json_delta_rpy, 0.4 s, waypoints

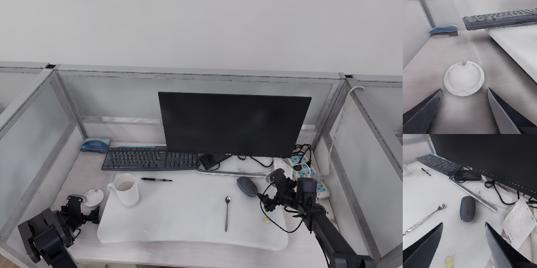R 452 -190 161, 61 60 -52, 70 -72 -1, 78. L 387 542 11, 91 -5 -42, -5 -100 1, 87. Camera -114 0 1009, 70 7 -71, 11 -99 0

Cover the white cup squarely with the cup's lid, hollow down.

{"right": {"position": {"x": -0.1, "y": 0.0, "z": -0.3}, "rotation": {"roll": 0.0, "pitch": 0.1, "yaw": 0.0}, "grip": 0.89}, "left": {"position": {"x": 23.2, "y": 0.9, "z": -7.9}, "rotation": {"roll": 0.1, "pitch": -0.1, "yaw": 0.7}}}
